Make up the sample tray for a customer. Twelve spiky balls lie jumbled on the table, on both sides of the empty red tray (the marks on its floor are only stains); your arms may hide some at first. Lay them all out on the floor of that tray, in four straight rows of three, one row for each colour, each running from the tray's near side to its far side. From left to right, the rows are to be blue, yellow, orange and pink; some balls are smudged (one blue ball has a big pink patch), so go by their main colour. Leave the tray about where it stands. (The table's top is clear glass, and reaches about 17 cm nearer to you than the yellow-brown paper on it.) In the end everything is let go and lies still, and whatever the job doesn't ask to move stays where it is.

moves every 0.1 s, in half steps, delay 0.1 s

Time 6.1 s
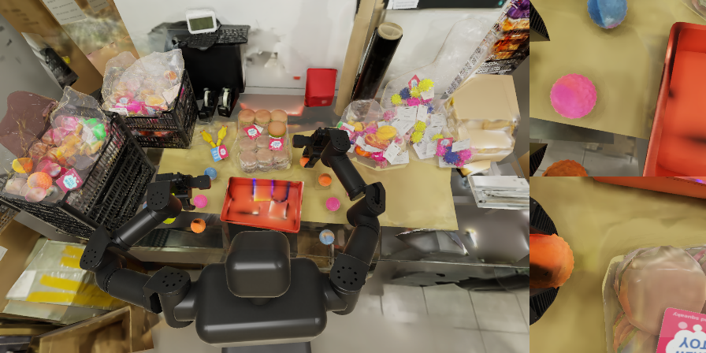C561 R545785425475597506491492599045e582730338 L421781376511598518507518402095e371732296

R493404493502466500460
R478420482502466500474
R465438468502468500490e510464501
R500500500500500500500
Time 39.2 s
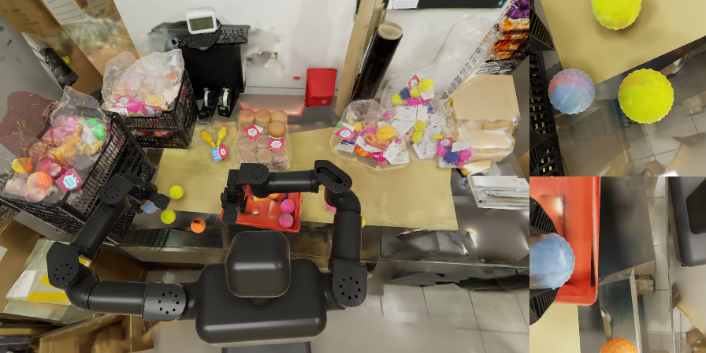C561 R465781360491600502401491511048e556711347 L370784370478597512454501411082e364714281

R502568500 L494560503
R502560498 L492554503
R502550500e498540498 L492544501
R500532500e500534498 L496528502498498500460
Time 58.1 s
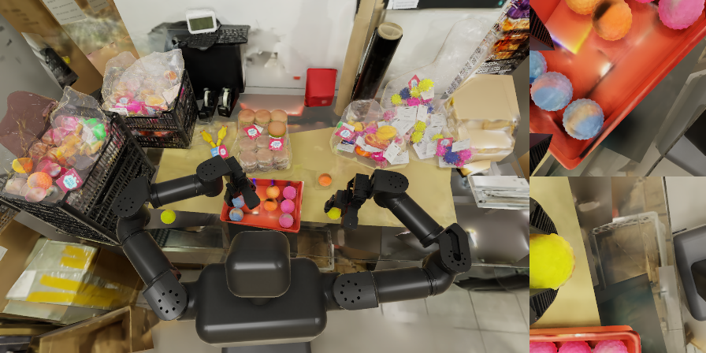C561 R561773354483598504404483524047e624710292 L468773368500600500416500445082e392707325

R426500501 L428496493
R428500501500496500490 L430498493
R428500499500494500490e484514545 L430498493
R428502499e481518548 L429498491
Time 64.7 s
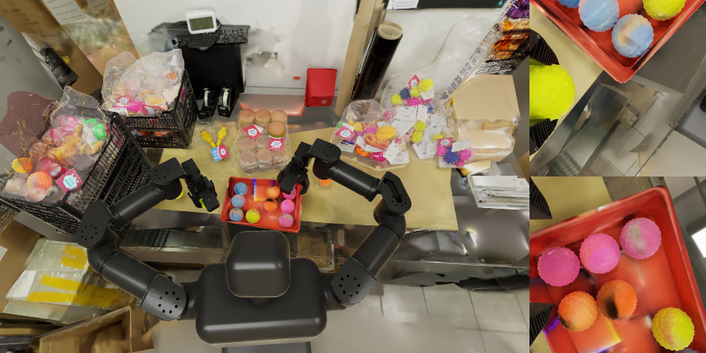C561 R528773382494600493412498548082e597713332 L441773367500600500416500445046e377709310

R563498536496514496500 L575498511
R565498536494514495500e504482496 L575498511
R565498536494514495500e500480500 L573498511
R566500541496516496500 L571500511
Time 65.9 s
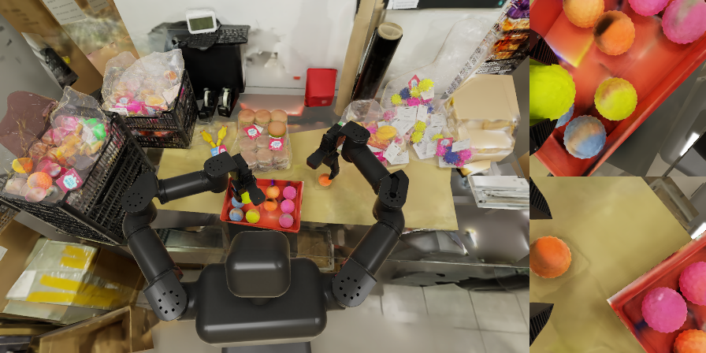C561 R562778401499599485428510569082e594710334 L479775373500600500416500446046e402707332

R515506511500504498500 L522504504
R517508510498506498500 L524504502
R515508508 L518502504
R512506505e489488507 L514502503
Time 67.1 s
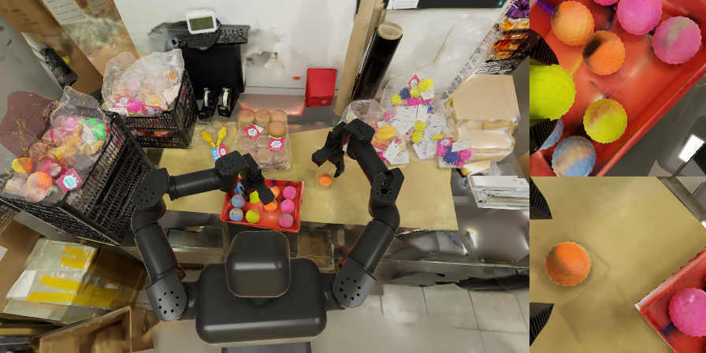C561 R567781405498599483432511572082e590710337 L486777374500600500416500446046e409706335

R502496500
hold
hold
hold
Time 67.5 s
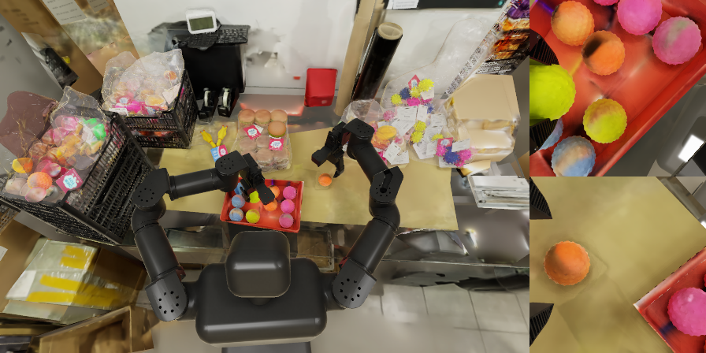C561 R567780405499599483432512572082e590709337 L486777374500600500416500446046e409706335

hold
hold
hold
hold
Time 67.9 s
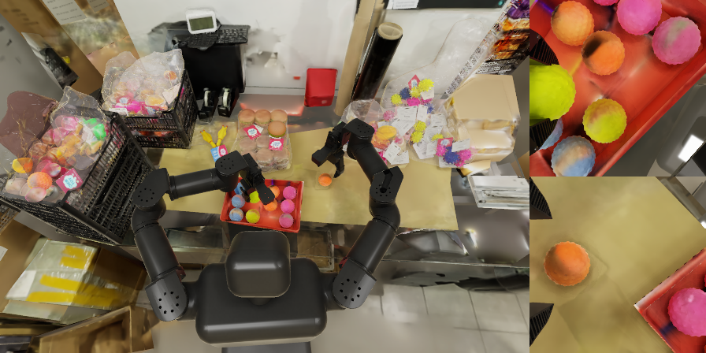C561 R567780405499599483432511572082e590709337 L486777374500600500416500446046e409706335

R500520500 L500522502
R500540500 L498546502
R503560494 L496568498
R503564490 L496574498
R503556490 L498564498
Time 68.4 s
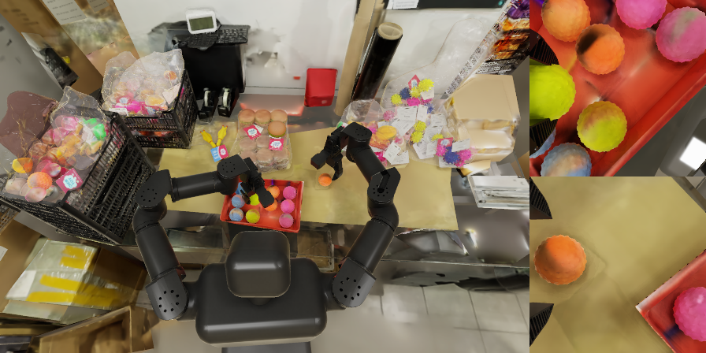C561 R567790404498599484432511572082e590712337 L486787375501600501416501446046e409710336

R501546490 L498554496
R501530494498500498460 L500536498
R501520494498500498460 L498524498
R502510498500500498460 L498512500500500500517
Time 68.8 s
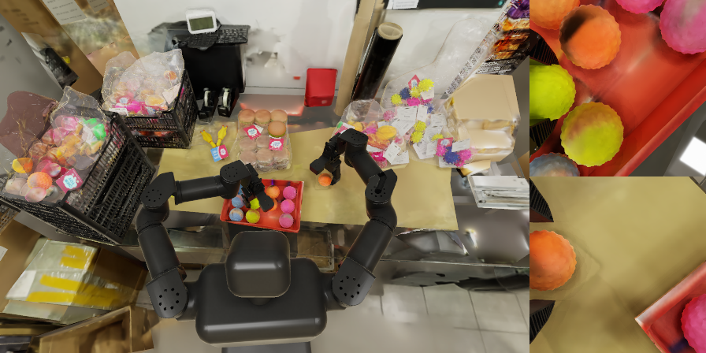C561 R567796403499599483432511572059e589714337 L486794374500600500416500445046e410713336

R502506498500500500460 L500510498500500500517
R502506498500500500460 L500506498500500500515
R502506498498500500460 L498506498498500502506
R502488498498500498460 L498484498
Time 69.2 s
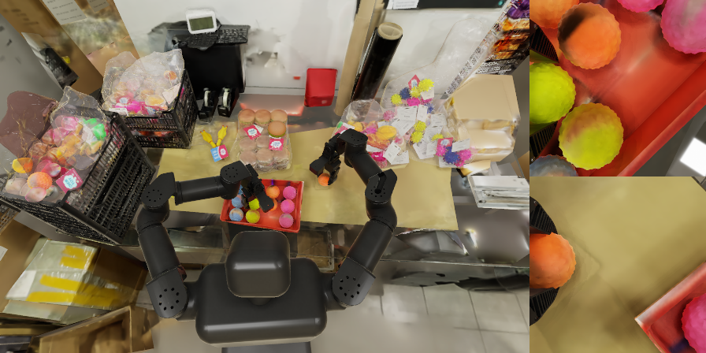C561 R567796403499599483432511572048e590714337 L486795374500600500416500445061e410713336

R502468498500500498460 L500462498
R498438498 L496428504502500498500e483480492
R496418498 L485410507504498498500e473474487
R475416488 L465420511506496497521
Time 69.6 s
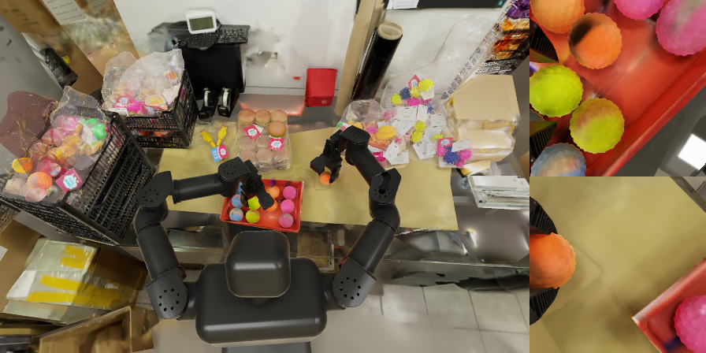C561 R567786402500598483432513572047e592710335 L484783374500600500417500445061e407710334

R462426476 L449434511506496497521
R451450467 L435458510504496498517
R451468467 L435474510506496499507
R449482465 L433488510
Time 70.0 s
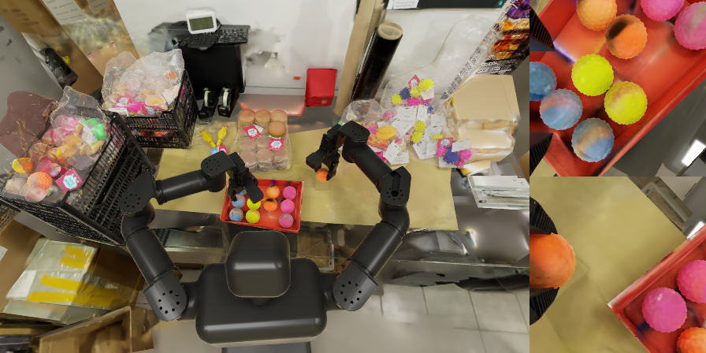C561 R558775397499599483432512572047e596704332 L472774376502600504418504442082e398706329

R449486463 L431494509504498500500
R449492463 L431498509504496500500
R449496463e500478496 L431498509504496498500
R449500463e498478498 L431500511504496498500
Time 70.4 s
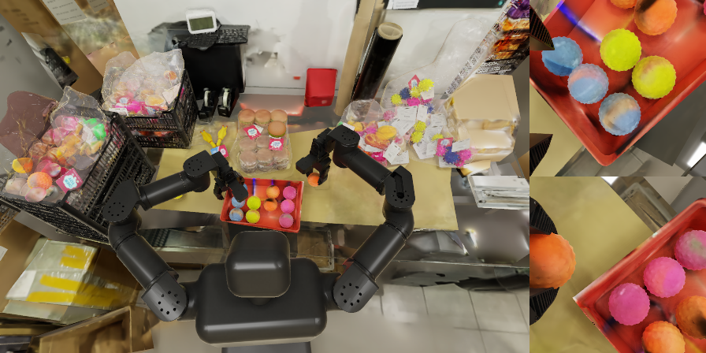C561 R548773390499599483432511573047e598701330 L459773378502600506420506441082e388706322

R451500463 L431500511504496498500
R450500461 L431500509504496500500
R450500461 L429500511504496500500
R447498463 L429500511504496498500
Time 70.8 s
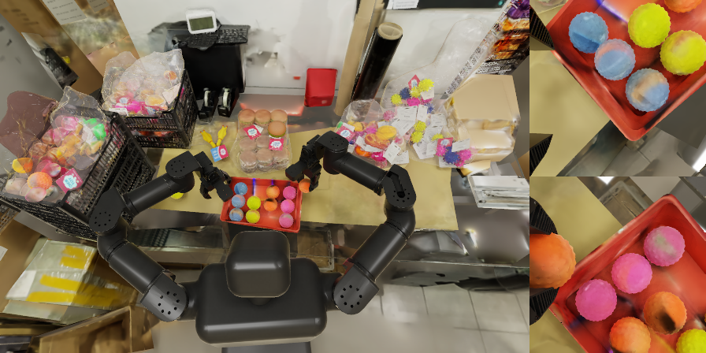C561 R538774382499599483432512573047e597698330 L445773380503600509421508439082e381707315

R447498463 L428500513504496498500
R447498463 L428500513506494499500
R447498463 L429500511506494499500
R447498465 L429500509
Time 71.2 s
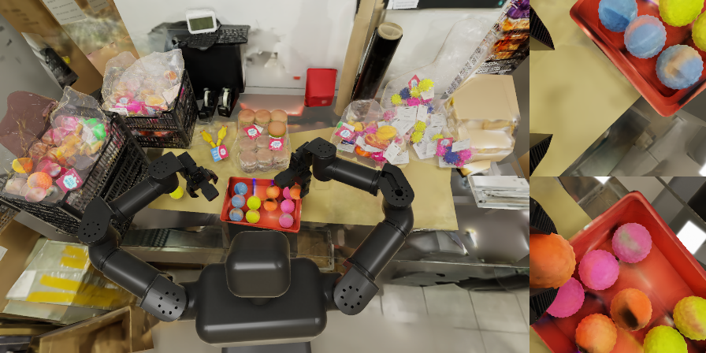C561 R528774375499599483432512573047e595696332 L431773382504599513423511437082e375708308

R447498465 L429500511504496500500
R447500463 L428504513504494500500e483516472
R447502463 L429508511504494498500e485518472
R449504463 L431514507
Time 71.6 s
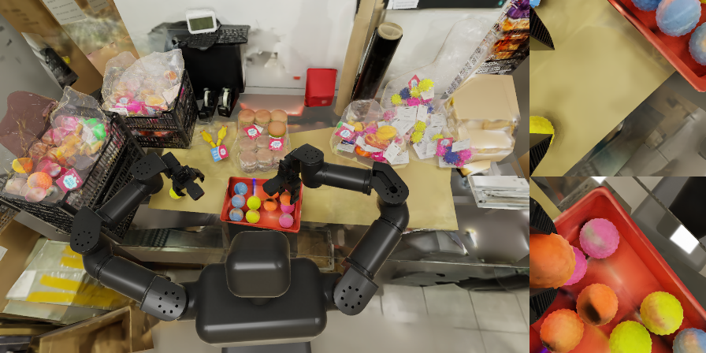C561 R518774367499599483432512572047e590695334 L418774384504599516424514436082e372710302

R449506463 L429516509504496498500
R453508465 L435518510504496498500
R459508470 L443518505
R466506477e481514512 L455516504500496500500
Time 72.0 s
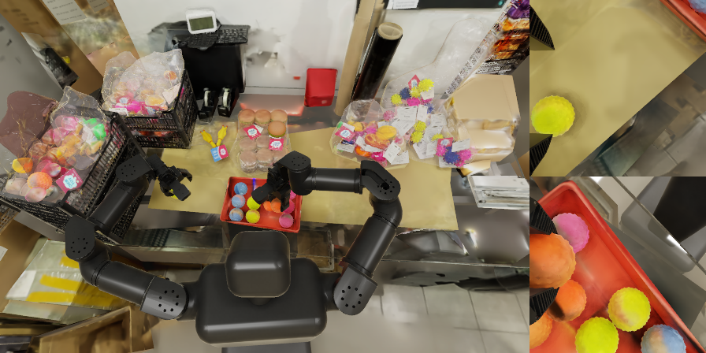C561 R509775361500599484432512572047e585694337 L405776386505598519426516435082e370711299

R481502486e491514507 L474510501
R485504489 L478512500
R483504488 L478512500502500500500
R481504486 L476512500
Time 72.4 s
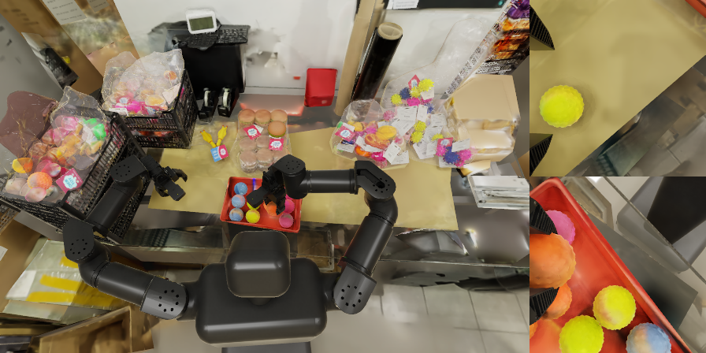C561 R505776358500599484432512572047e583696339 L401778387505598520426517434082e369712298

R485504490 L480510500
R489502493 L484510500
R491502491 L486510501
R491502493 L488508499500498500500
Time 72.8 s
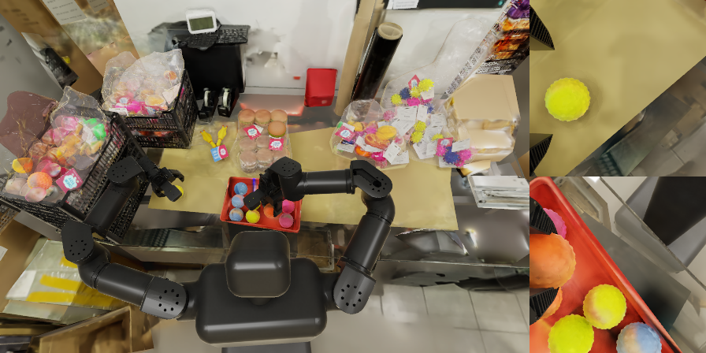C561 R503776357500599484432512572047e581696340 L398779387505598520427517434082e369712297

R489502493 L488508501
R489502493 L486508499
R492502495 L490506499
R496502498 L494504497
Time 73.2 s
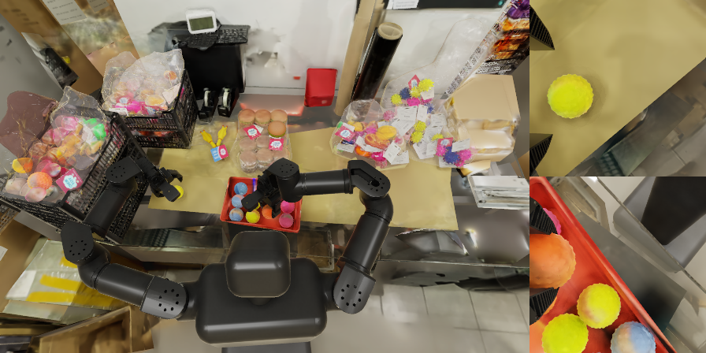C561 R501777356500599484432512572047e580696340 L396780387505598521427518434082e369712297

L496504498
L496504498
L496504498
L496504498
L498504500
hold
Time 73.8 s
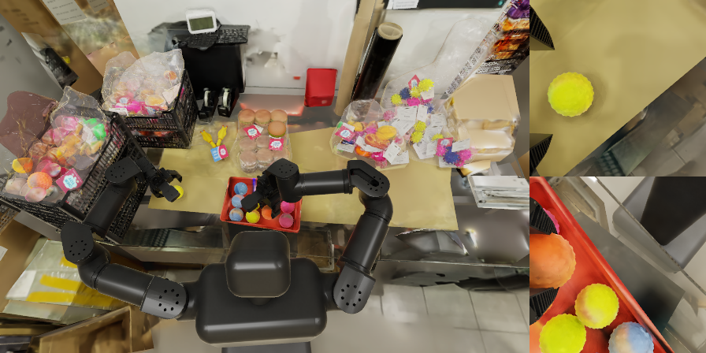C561 R501777355500599483432512572047e579696340 L396780387505598520427517434082e369713297

hold
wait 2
R502522500 L502520500
R504544498 L502540502
R506564497 L502556502
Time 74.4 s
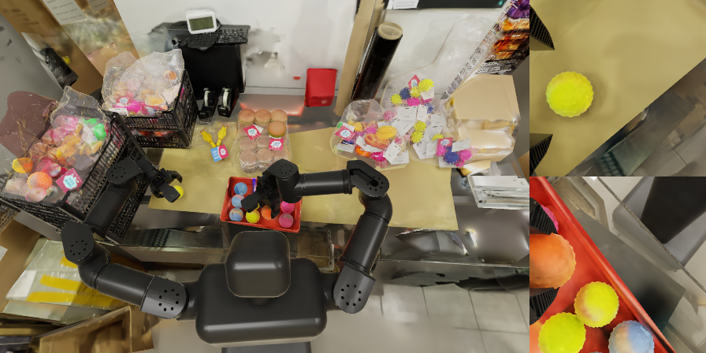C561 R501781356499599484432511572047e579698341 L396784387505598521427518434082e369714297

R504570496 L501560506
R504562496 L501552506
R504550496 L501544506
R502532500e500528502 L501528506500498500460
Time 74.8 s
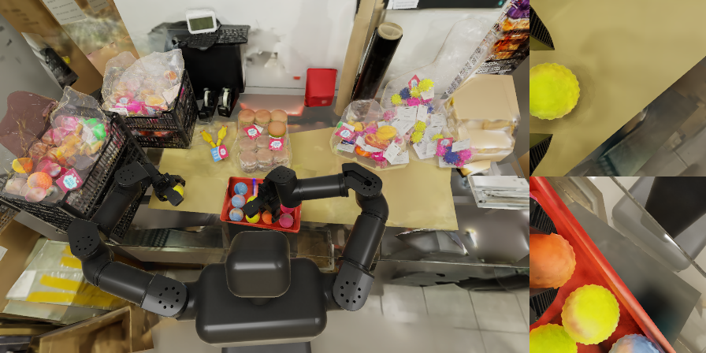C561 R501793356499599484432511572047e578704342 L396794389505598521427518434082e370716299

R502522498e502524502 L500518502500498500460
R500510498498500500517 L500506502500500500460
R500506500498500500517 L500502502500500500460
R502506500500500500515 L500502502500500500460
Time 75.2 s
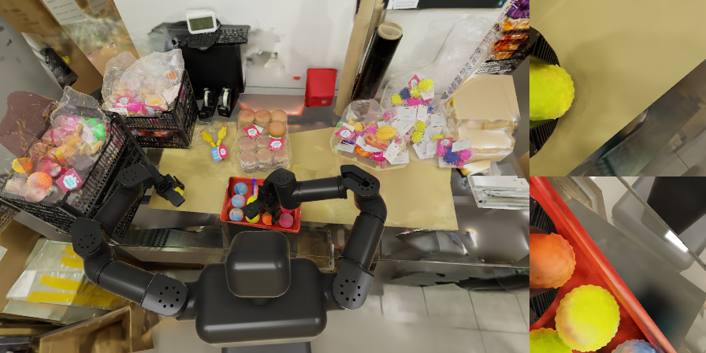C561 R501795356499599483432512572059e578707342 L396796389505598521427518434047e370716300

R502502498500500500506 L500502500500500500460
R502484500 L500480500500500500460
R504468502 L500460500500500500460
R503440506 L506424505
